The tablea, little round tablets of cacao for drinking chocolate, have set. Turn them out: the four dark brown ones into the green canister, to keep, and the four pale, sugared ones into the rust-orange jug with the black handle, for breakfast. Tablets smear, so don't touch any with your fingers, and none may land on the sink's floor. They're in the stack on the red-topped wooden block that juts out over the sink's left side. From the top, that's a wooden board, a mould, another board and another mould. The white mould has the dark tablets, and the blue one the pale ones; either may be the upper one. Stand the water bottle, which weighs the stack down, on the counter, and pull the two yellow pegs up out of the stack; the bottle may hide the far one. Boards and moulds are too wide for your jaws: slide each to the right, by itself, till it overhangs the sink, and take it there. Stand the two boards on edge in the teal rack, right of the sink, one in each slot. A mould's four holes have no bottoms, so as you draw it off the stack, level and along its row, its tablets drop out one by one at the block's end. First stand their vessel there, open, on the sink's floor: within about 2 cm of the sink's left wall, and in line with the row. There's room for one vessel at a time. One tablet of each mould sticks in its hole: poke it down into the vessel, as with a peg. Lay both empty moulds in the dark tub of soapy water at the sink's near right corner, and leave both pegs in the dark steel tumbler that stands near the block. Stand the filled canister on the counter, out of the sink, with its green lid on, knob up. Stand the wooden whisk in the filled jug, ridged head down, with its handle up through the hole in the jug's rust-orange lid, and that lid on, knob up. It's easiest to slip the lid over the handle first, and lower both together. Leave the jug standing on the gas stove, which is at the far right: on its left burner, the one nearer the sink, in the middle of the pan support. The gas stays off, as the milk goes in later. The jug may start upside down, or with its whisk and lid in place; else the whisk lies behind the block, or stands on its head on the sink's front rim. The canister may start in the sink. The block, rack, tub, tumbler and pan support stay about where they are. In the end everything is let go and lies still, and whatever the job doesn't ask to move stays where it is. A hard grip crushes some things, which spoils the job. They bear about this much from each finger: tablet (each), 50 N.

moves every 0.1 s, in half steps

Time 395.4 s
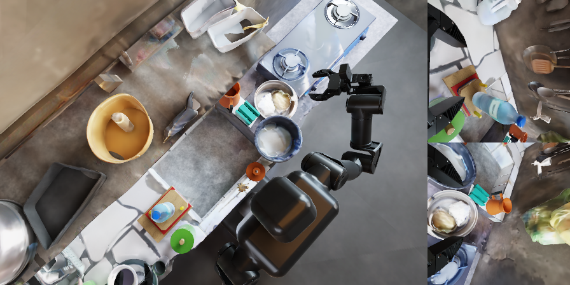C580 R605767366422559521527503596094e655767278 L416767175477558578596498529095e503771129

L510504515503504501500
L519508531504508500500
L537514559508516502500e527506499
L551518581511522503500e536506499
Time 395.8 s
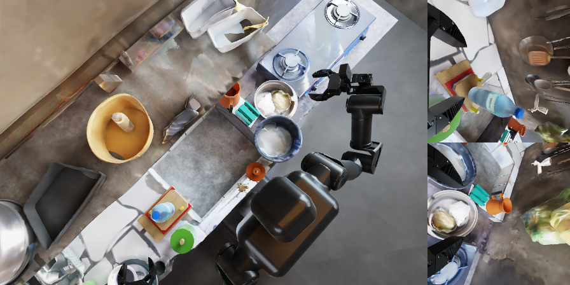C580 R605767366422559521527503596094e655767278 L421769183483554582598498521095e506773130

L567530593512528500500
L571532605514530501500
L567528602515528503500
L563522593514526504500e524508507
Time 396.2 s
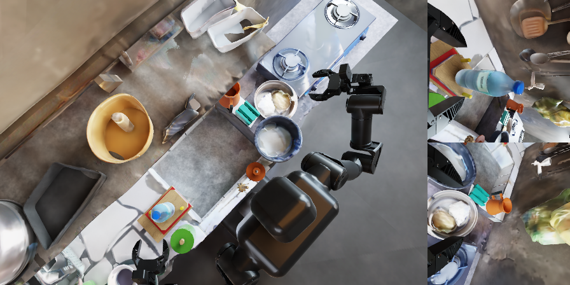C580 R605767366422559521527503596094e655767278 L434774203499545589600499502095e512777133

L545516569510520501500e515496494
L533516543504514500500
L516508521503506501500
L507502508
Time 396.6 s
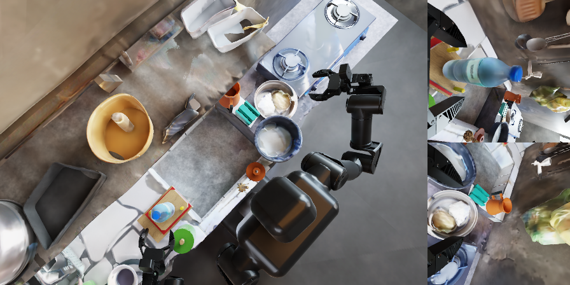C580 R605767366422559521527503596094e655767278 L440776211506542590600500494095e514777133

hold
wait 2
L500508516
L500514530
L504520545
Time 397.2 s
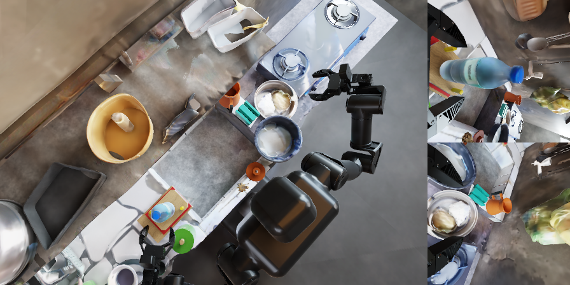C580 R605767366422559521527503596094e655767278 L440778214505542590600500494095e514778134

L504524553
L507524555
L507524553
L505520547
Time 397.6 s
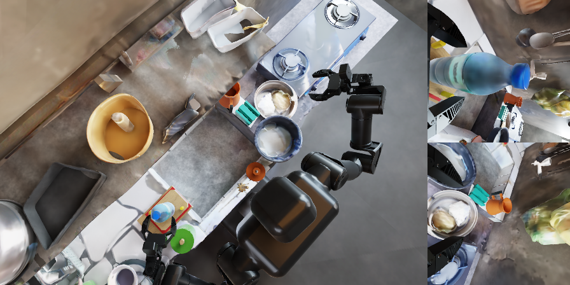C580 R605767366422559521527503596094e655767278 L440783225505542590600500494095e513780137

L506516540
L503508521500500500460
L502502508500502500460
L500500500500500500460
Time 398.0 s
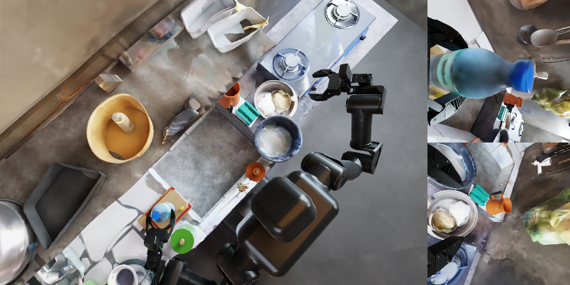C580 R605767366422559521527503596094e655767278 L441785229506542590600500494075e512781138

L500500500500500500460
L500500500500500500460
L500500500500500500460
L500500500500500500460
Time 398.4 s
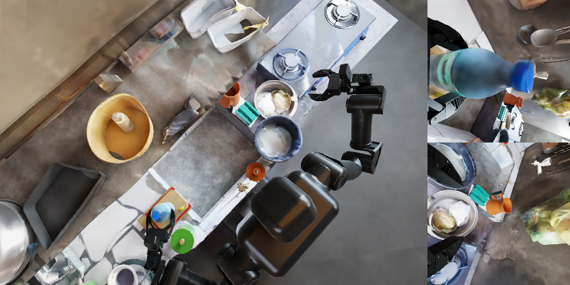C580 R605767366422559521527503596094e655767278 L441785229506542590600500494074e511781138

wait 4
L500480500
L500458500
L498410501
L496376502
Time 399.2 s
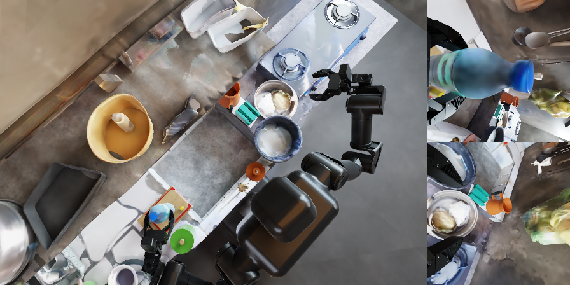C580 R605767366422559521527503596094e655767278 L441775228506543590600497494074e506780138

L442402493501486506490
L390444483501472506490
L359482475501464502490
L357496476501462502490
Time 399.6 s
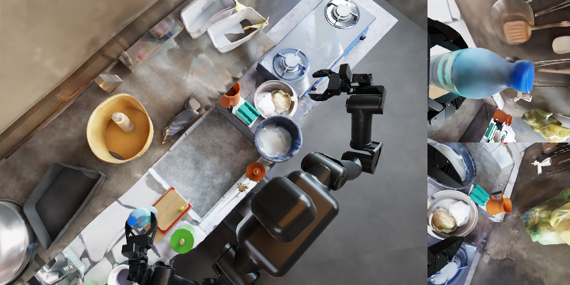C580 R605767366422559521527503596094e655767278 L419766225487543589599500515074e493778141

L361528483501464502490
L370548492503468501490
L380570497502468499490
L385578502502470499490
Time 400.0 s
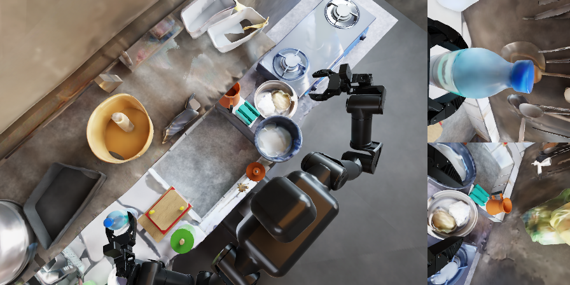C580 R605767366422559521527503596094e655767278 L392778222465543583592500539074e488779148

L392586507502474499490
L395590508503474501490
L433592514503484501490
L465594519
